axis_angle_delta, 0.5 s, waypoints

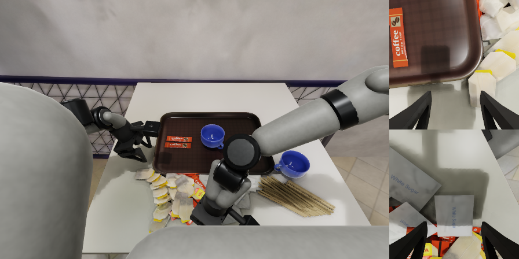R 254 17 45, 5 7 -100, -81 59 1, 58. L 442 214 75, -1 -43 -90, -99 12 -4, 54. Base. Camera 65 60 568, 70 0 -72, 0 -100 0

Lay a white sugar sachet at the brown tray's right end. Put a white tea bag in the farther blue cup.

right position: 0.0 0.0 0.0; gripper: 5.9
left position: -2.6 3.1 -0.7; rotation: -0.83 0.44 -0.33 4.1; gripper: 5.5
base: 0.0 0.0 0.0
